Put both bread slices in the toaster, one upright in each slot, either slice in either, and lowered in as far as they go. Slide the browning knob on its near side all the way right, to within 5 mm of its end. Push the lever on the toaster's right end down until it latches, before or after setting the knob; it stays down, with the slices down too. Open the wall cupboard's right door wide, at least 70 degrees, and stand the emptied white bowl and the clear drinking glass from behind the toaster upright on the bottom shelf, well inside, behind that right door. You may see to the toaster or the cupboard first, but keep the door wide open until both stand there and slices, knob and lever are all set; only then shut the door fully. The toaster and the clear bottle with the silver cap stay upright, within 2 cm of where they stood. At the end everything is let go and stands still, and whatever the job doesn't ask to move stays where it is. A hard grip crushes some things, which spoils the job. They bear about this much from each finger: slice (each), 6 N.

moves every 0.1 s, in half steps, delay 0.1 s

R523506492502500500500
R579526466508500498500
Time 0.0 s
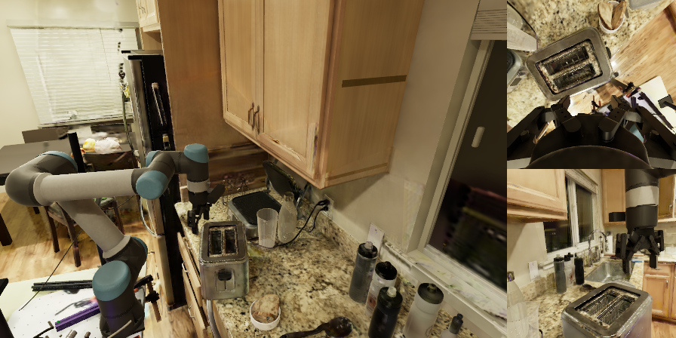C525 R451660466498600500471499404085

R647552427514500497500
R702578384520500496500
R673570395518500497500
R671578375517500495500
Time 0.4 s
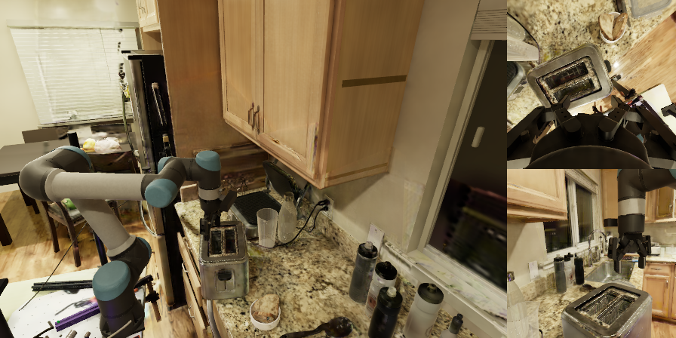C525 R465665459499600505471504404085

R637568386515500495500
R597552412511500496500
R560536442507500497500
R532520467
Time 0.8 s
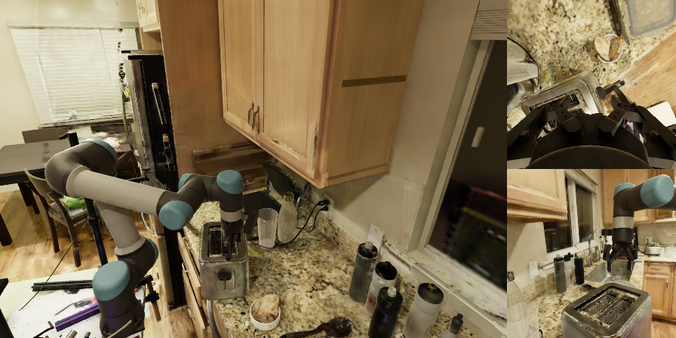C525 R482673446501599511472511405085

R515512483
R507506493
R503504495
hold
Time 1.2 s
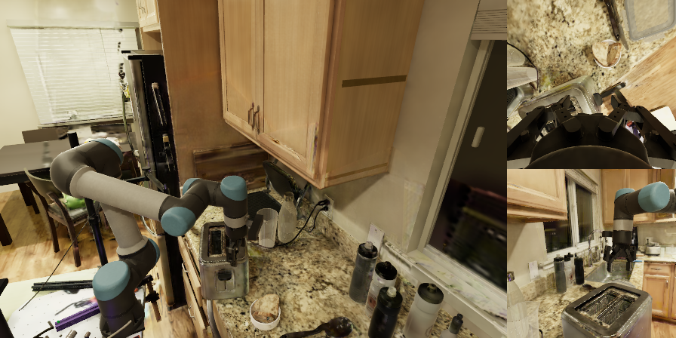C525 R485674443502599512472512405085

hold
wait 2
R514514489500498500500
R556548451504492499500
R603594399509486496500
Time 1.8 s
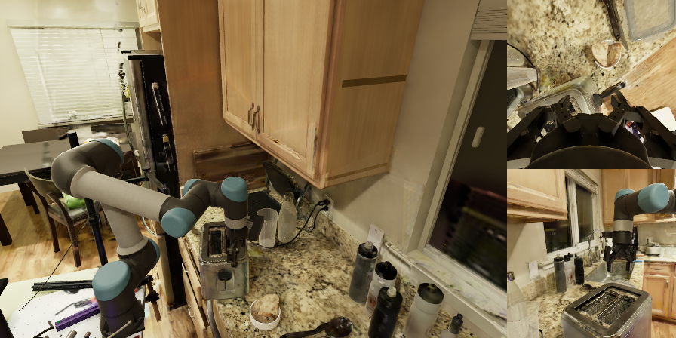C525 R486675442501599512472512405085

R638640351513480493500
R617622369513482493500
R611634356513482493500
R584614378511486494500
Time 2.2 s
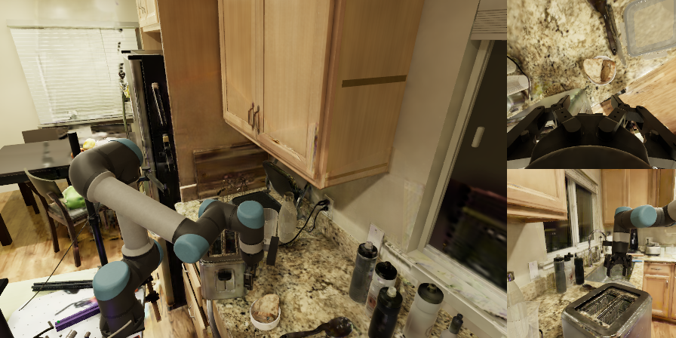C525 R499688429502599517479517404085

R560584409507490495500
R538554442504494497500
R520528468
R511512484
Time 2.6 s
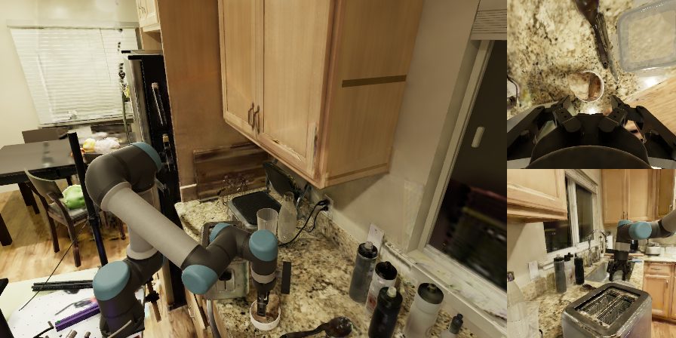C525 R507699417503598521484521404085

R507504493
R503502495
R504500497
hold
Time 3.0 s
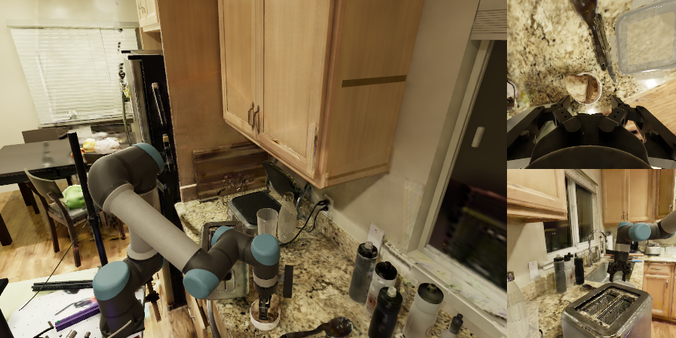C525 R508701416503598521484521404085

hold
hold
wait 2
R496508501500510500460
R494516499500520500460
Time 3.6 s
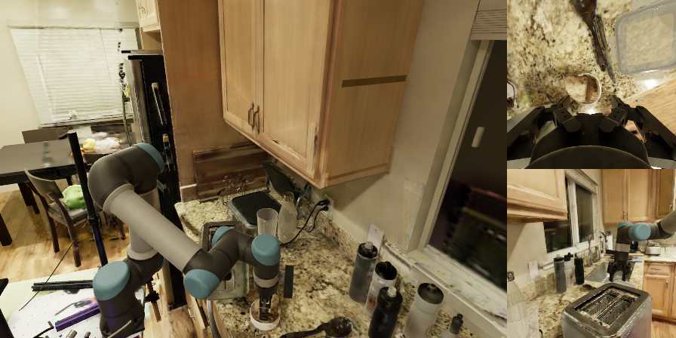C525 R509701416503598520484521403085

R493522497500528500460
R493520497502528500490
R493520497502524498460
R494520499502520498471
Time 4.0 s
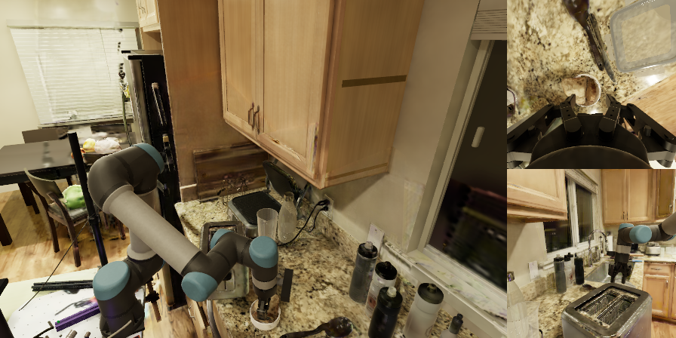C525 R508703415505598520475521405056

R496520499500518498484
R496520499500516500489
R496518501500514500493
R496516501500512500500
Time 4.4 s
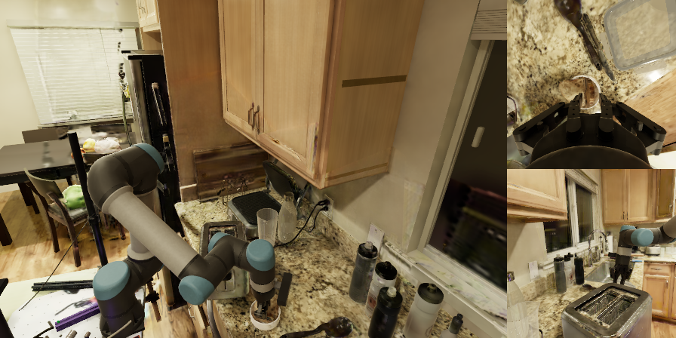C525 R508705415507598520468521408035

R496516501500510500500
R496516503500506500500
R496516503
R496516503
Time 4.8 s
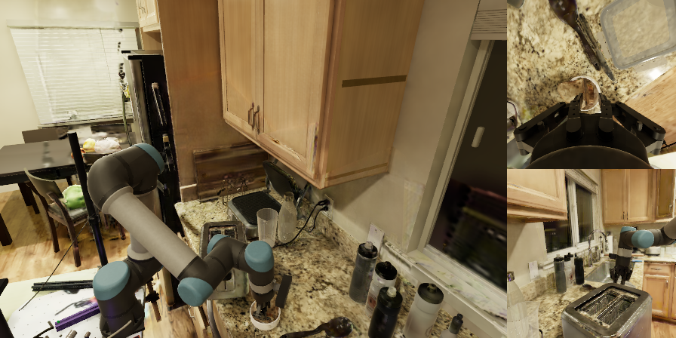C525 R508707415508598519464521409034

R496516503
R497514505
R499514504
R499514504
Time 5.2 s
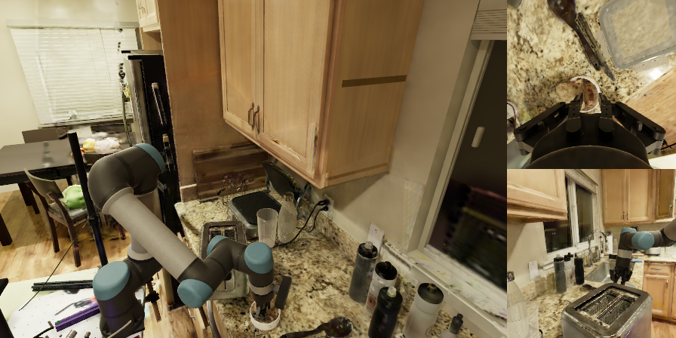C525 R508708415508598519464521409034

R499512504
R497512505
R497512505
R497512505
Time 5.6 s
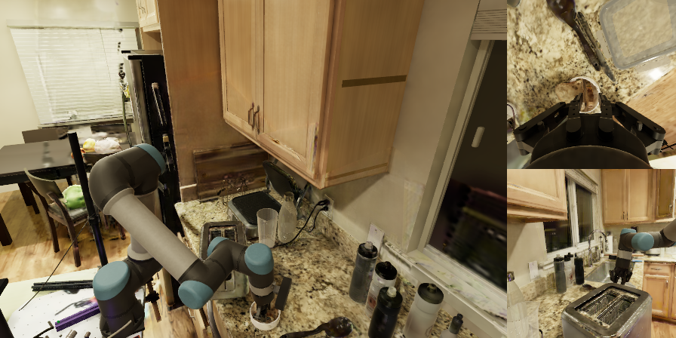C525 R508709415508598519464521409034

R497512505
R497512505
R497514505
R497512505
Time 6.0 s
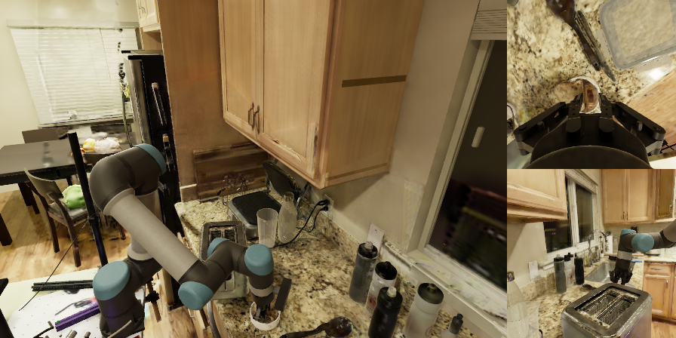C525 R508710415508598519464521409034

R497510505
R497506505
R499506504
R499504504
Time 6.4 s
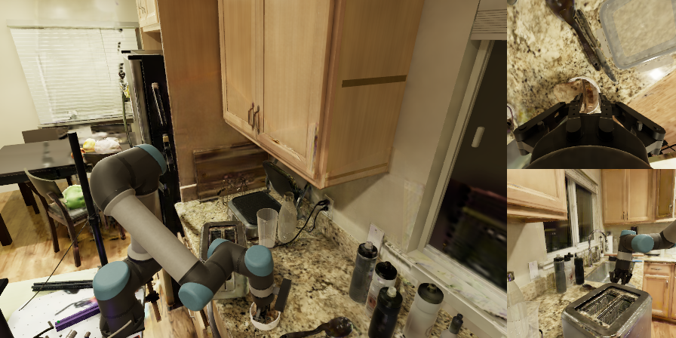C525 R508711415508598519464521409034

R498502502
hold
hold
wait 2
R500500500500500500479
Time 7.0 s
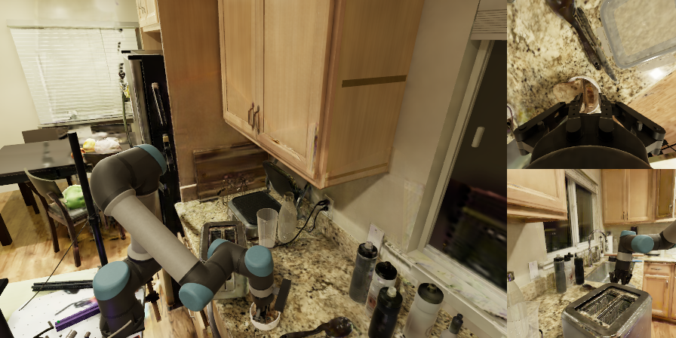C525 R508711416508598519464521409034

R500500500500500500479
R500500500500500500479
hold
R500500500500500500487
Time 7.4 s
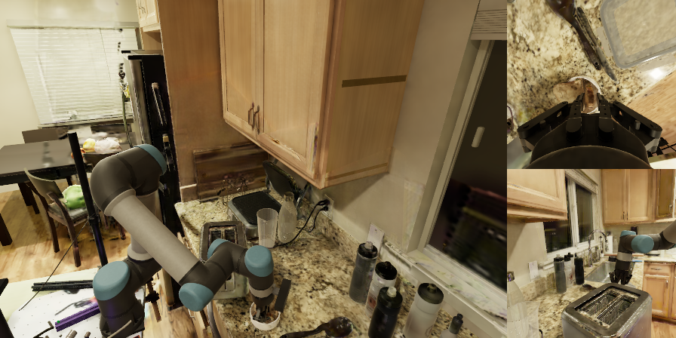C525 R508711416508598519464521409020

hold
hold
hold
hold
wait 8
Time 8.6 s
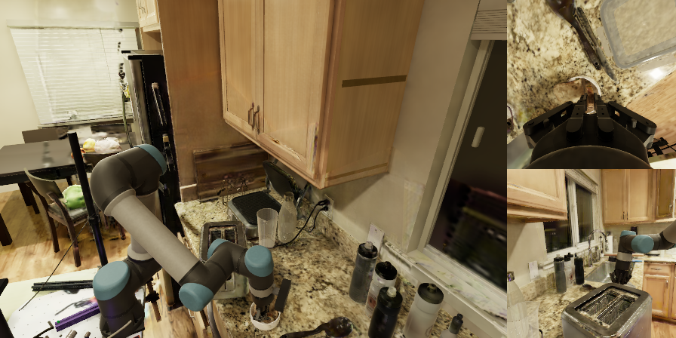C525 R508711416508598519464521409013

hold
R500488500
R500476500
R500464500
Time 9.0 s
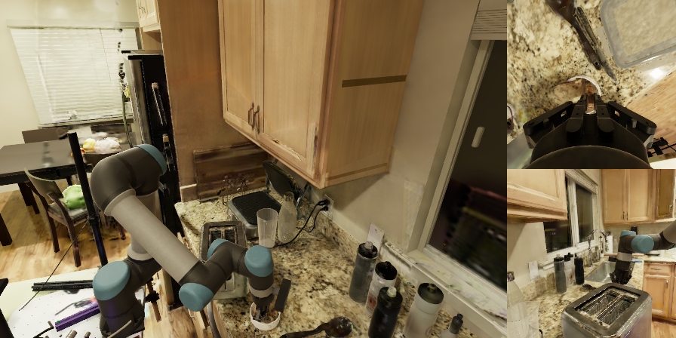C525 R508711416508598519464521409013

R502454500
R502448500
R502450500
R502450500
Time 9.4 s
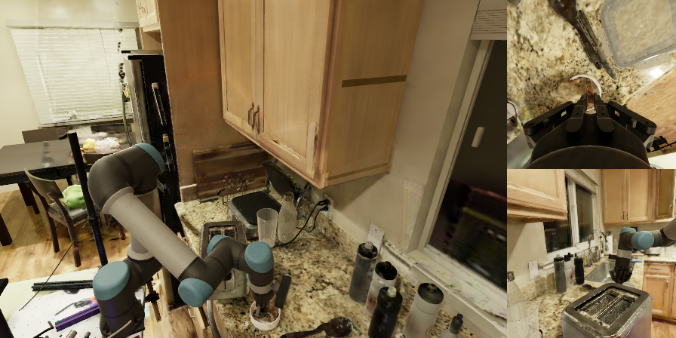C525 R507707416507598520464521409013

R504448497
R504448497
R504446497
R502444500
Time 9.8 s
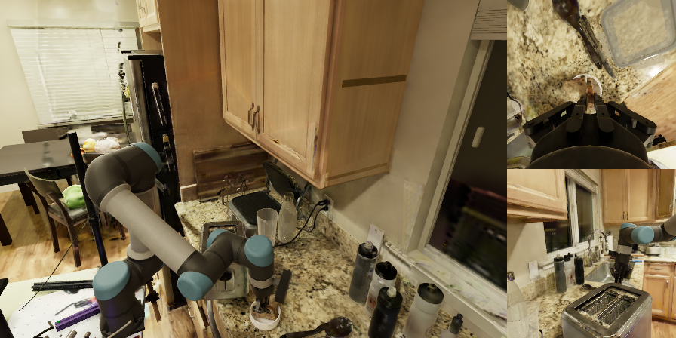C525 R507702416507598520464521409013

R502450500
R502462500
R502472500
R502482500
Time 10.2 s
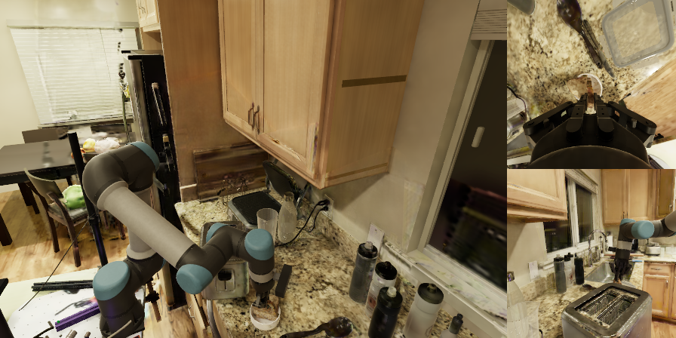C525 R507697416507598520464521409013

R502488500
R504490499
R504492497
R504492497
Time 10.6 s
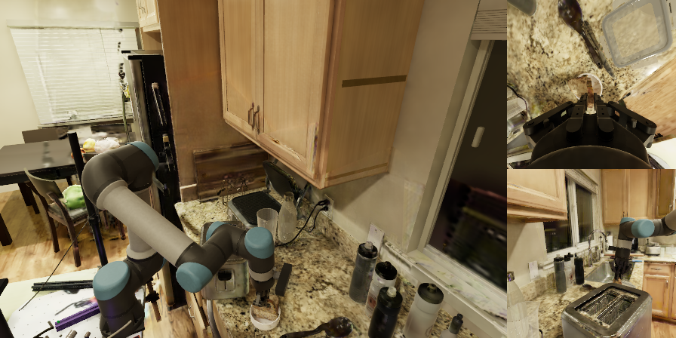C525 R508695416507598520464521409013

R502496500
hold
hold
hold
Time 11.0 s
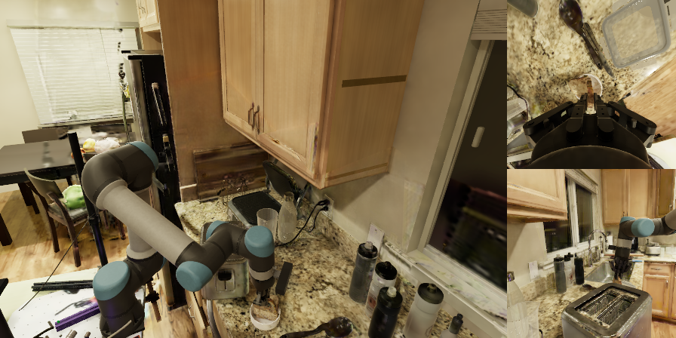C525 R508695416508598519464521409013

hold
R498496502500504500500
R498482513498510502500
R495460525496518503500
R492432542493528505500
R485406560491540506500
R480384573489548506500
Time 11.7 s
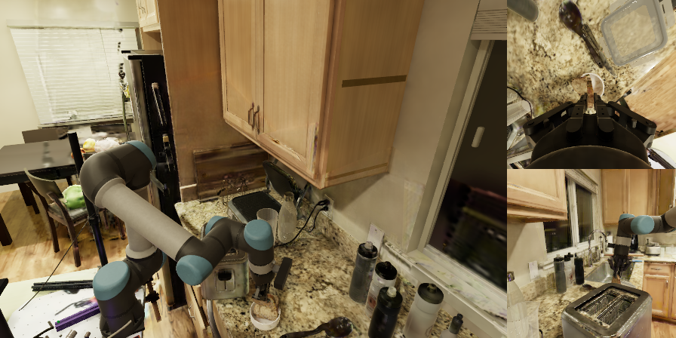C525 R508690418508598518458519412013

R469368583487556505500
R462360589486560503500
R454358590488562500500
R450364587487560498500
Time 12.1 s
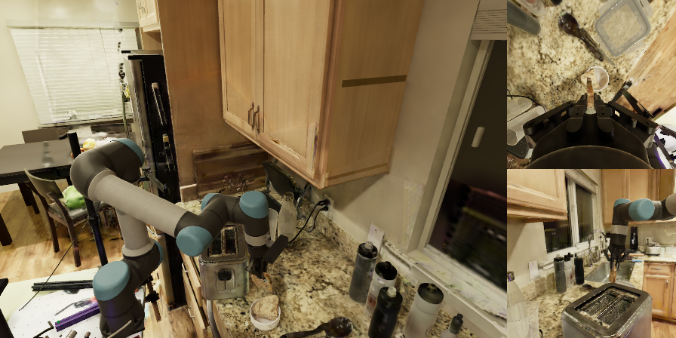C525 R505676428509599511439514422013

R448376579489556496500
R452394566491546496500
R460422548495536497500
R473448530497522496500
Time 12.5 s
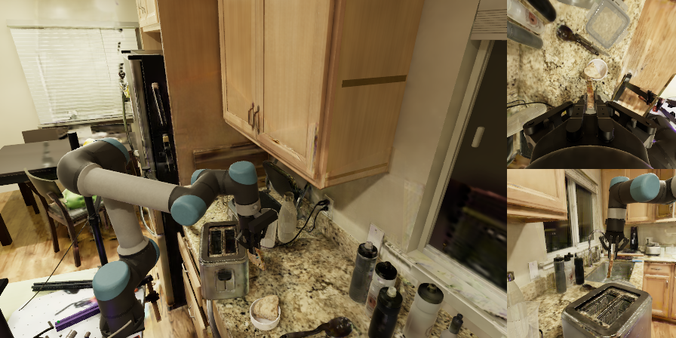C525 R499660438512599503423512438013

R483470518498514498500
R491486508500506500500
R496494503
hold
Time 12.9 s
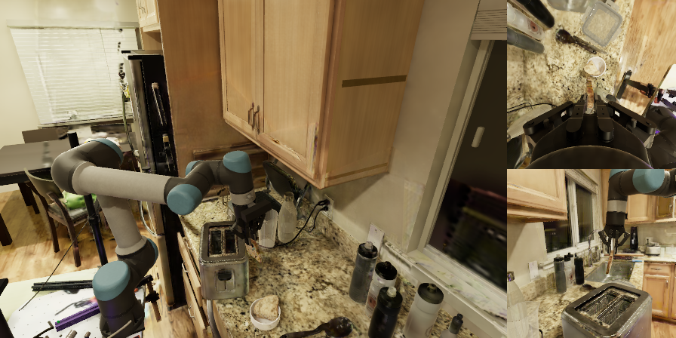C525 R496655440513599502418512444013

hold
hold
hold
hold
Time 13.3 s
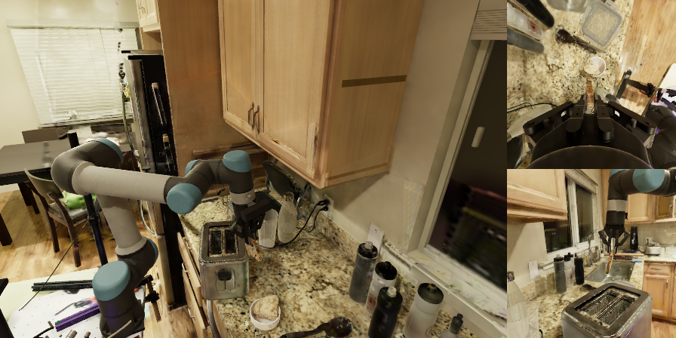C525 R496655441513599502418512444013

hold
R499502504500502500500
R492504520500508502500
R484506544501516504500
R471510571503524507500
R457512594504534509500
R442514613505540513500
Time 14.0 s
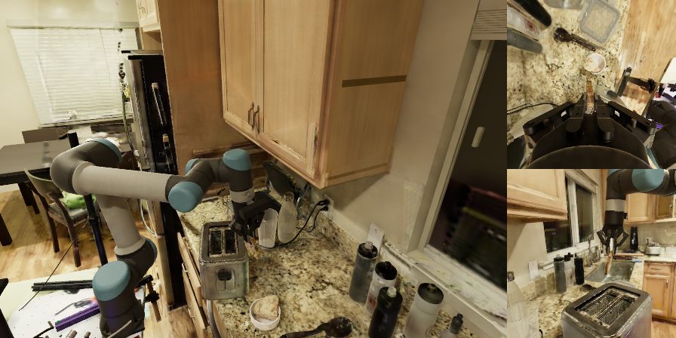C525 R495656445512599502415511449013

R431516625503546514500
R421516631503550516500
R417516628501550514500
R415516620499548515500
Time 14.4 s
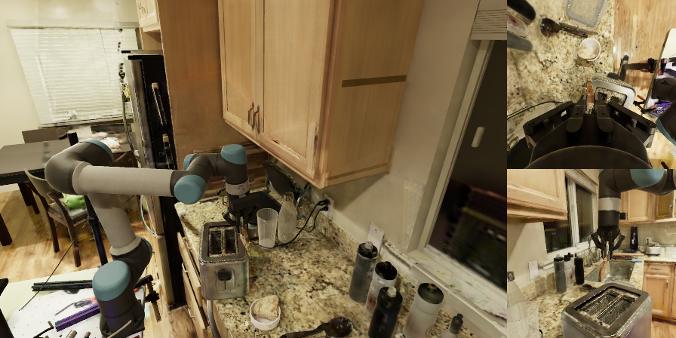C525 R488657459507600502407507465013

R419514605498544513500
R429514587498538511500
R443510564497528507500
R461508540497518505500
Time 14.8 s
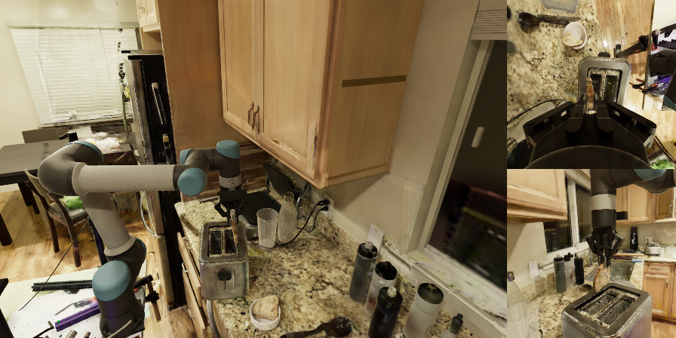C525 R479659472502600501401502483013

R476506523498510502500
R486504511
R491502506
R494502503
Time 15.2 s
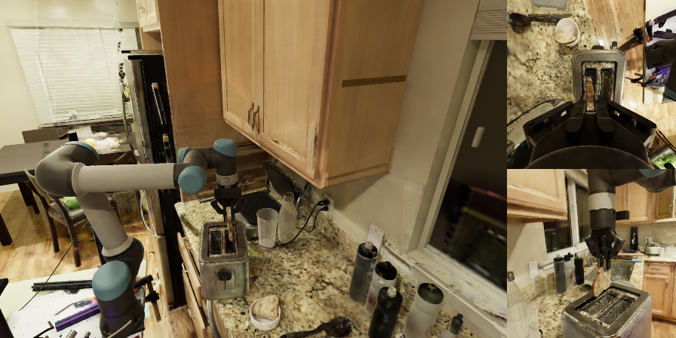C525 R475659476500600500401500489013

R496502501
R496502501
hold
hold
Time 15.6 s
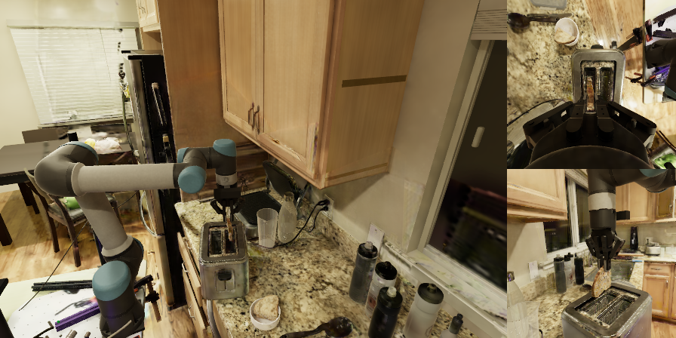C525 R475659476500600500401500489013

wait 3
R502512500
R502524500
R502534500
R502542500
R500544502
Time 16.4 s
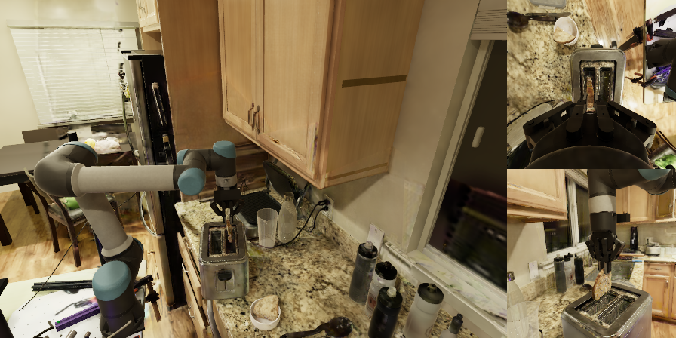C525 R474662476500600500401500489013

R500548502
R502548502
R502550500
R502550500
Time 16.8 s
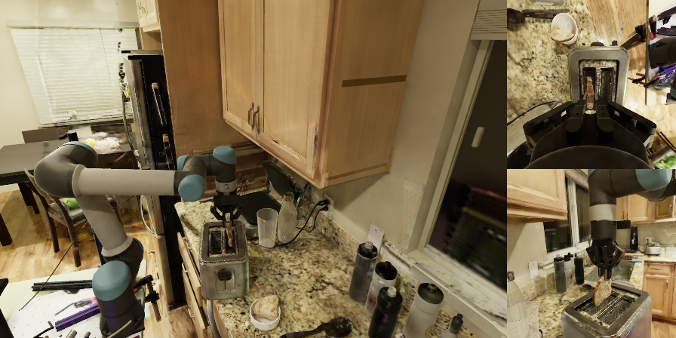C525 R474667476500600500401500489013

R502548500
R502544500
R502538500
R502536500
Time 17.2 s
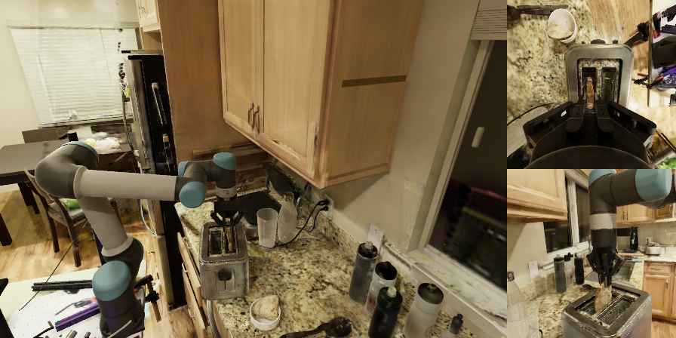C525 R474672476500600500401501489013

R502532500
R502530500
R502528500
R502526500
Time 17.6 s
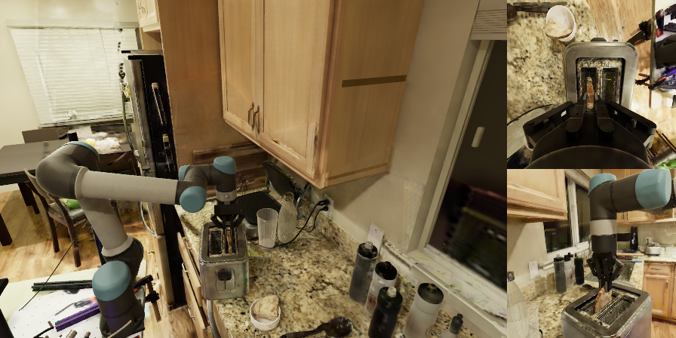C525 R474676476500600500401501489013

R502524500
R502522500
R502520500
R502518500
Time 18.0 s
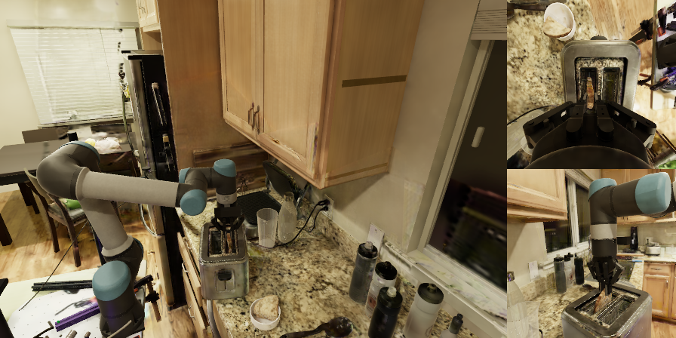C525 R474678476500600500401501489013

R502518500
R502516500
R502514500
R502514500
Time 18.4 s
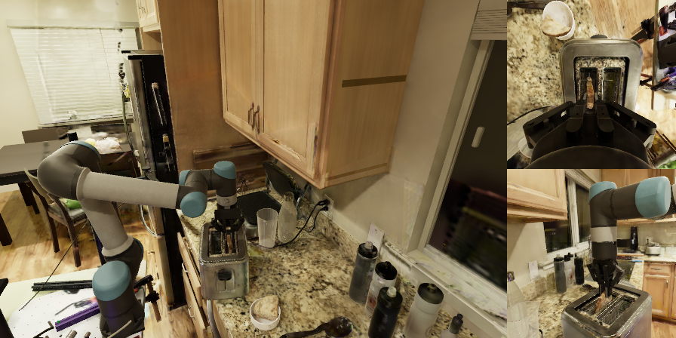C525 R474680476500600500401501489013

R502512500
R502512500
R502512500
R502512500
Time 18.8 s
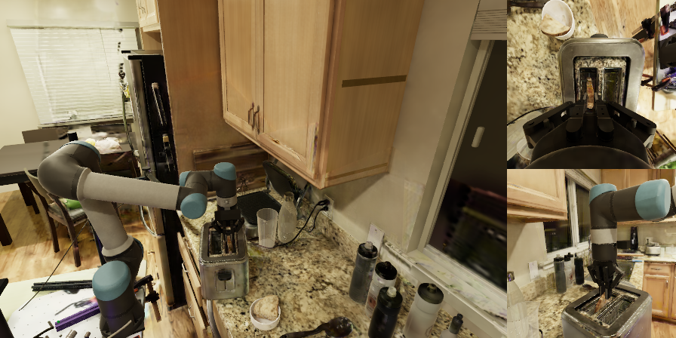C525 R474681476500600500401501489013

R502512500
R502512500
R502512500
R502512500
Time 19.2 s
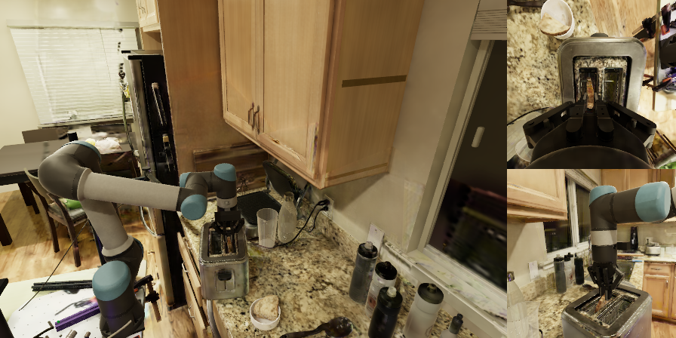C525 R474682476500600500401501489013

R502510500
R502508500
R502506500
R502506500
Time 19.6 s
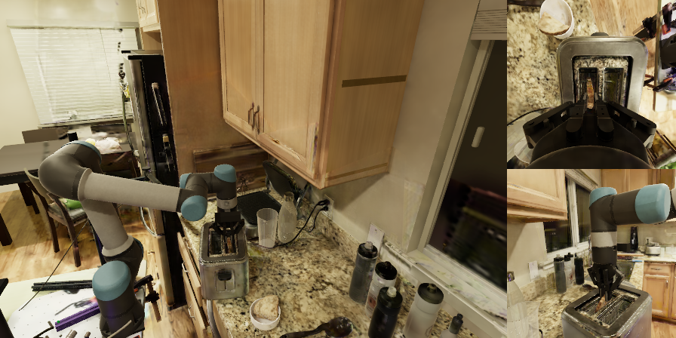C525 R474683476500600500401501489013

R502504500
hold
hold
hold
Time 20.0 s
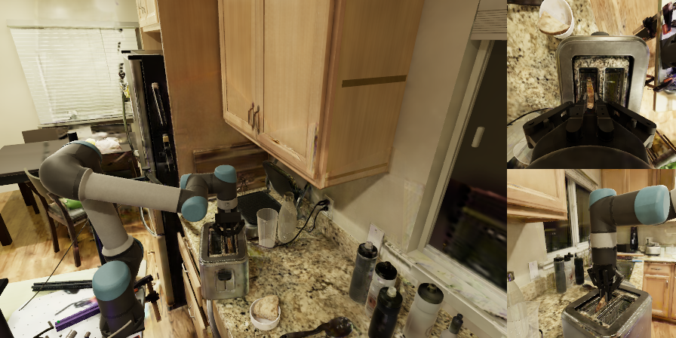C525 R475684476500600500401500489013

R500500500500500500506
R500498500500500500506
R500498500500500500506
R500498500500500500506
hold
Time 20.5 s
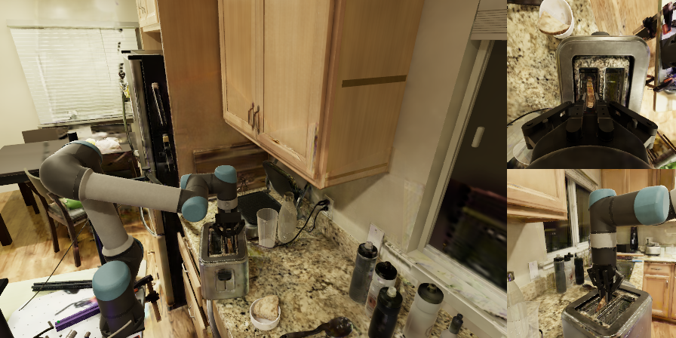C525 R475684476500600500401500489017

hold
hold
hold
hold
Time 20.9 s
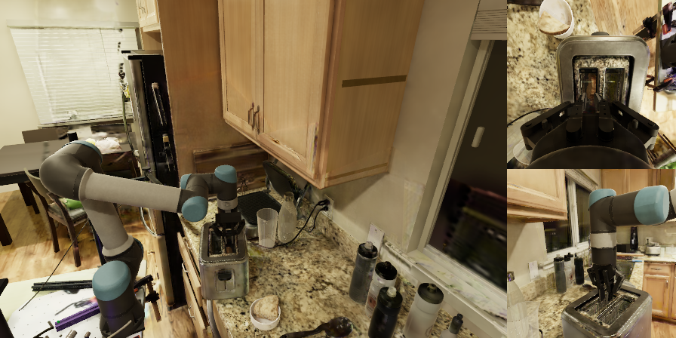C525 R475684476500600500401500489019

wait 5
R500488500
R500476500
R500464500
R500456500
R500452500
R500448500
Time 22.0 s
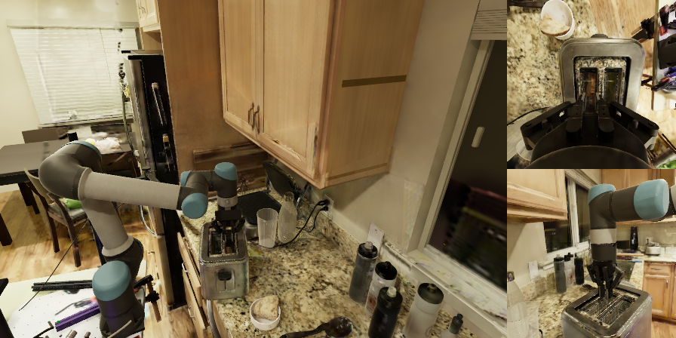C525 R474681476500600500401500489019

R500448500
R500460500
R500472500
R502482500
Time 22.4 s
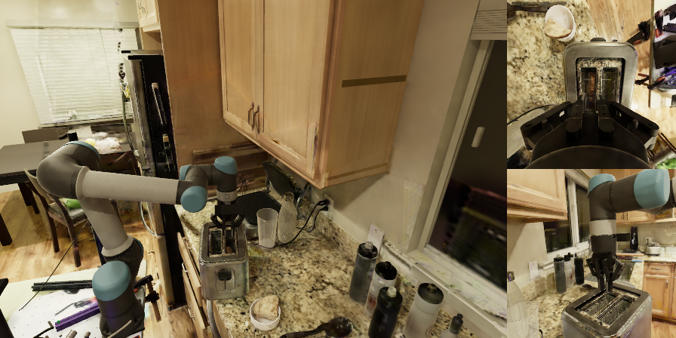C525 R474675476500600500401500489019

R502490500
R502494500
hold
hold
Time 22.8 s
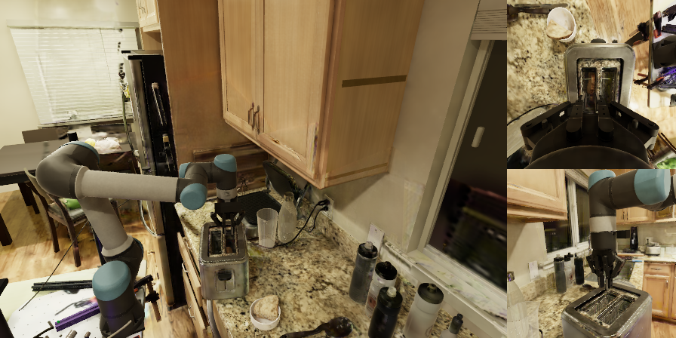C525 R474673476500600500401500489019

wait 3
R507504495498498498500
R528506478495488495500
R558506454490476490500
R590508426485464485500
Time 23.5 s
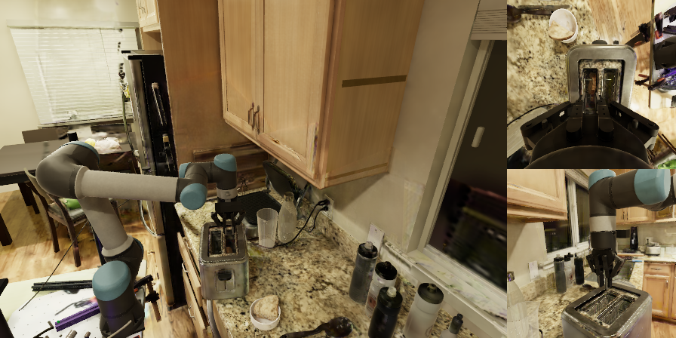C525 R476673475501600499401501488019

R615508398478454480500
R627506380473448479500
R626504372470448479500
R611502379470452483500
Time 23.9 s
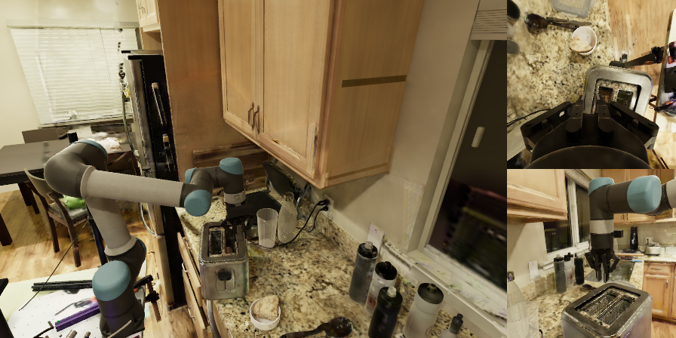C525 R488674465510599493405507470019

R587502402475462488500
R558502432482476493500
R535502459489486496500
R518502478496492499500
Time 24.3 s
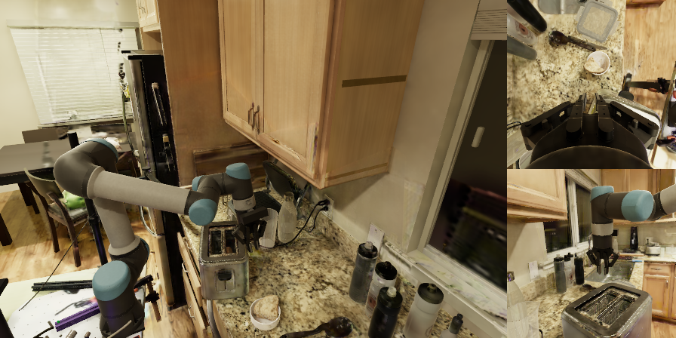C525 R499674453518597485412509454019

R510502490
R505502495
hold
hold
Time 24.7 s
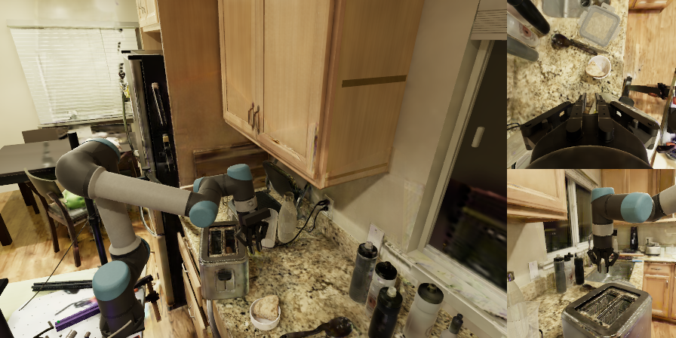C525 R501674451519597484413509452019

hold
hold
R502504500500498502500
R507514493499490504500
R515532483500480510500
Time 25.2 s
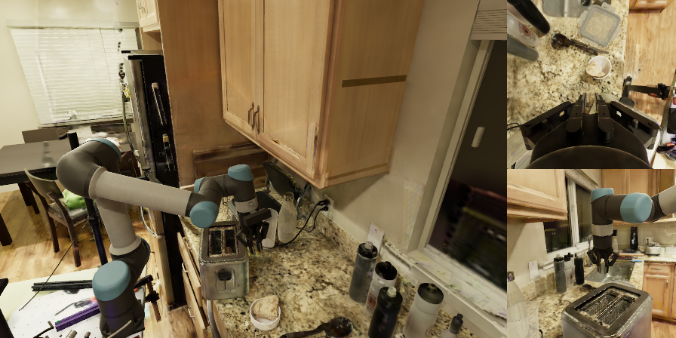C525 R501674450518597484413508451019

R525550471501466516500
R535570459504454522500
R541584447507444525500
R543596439509436527500
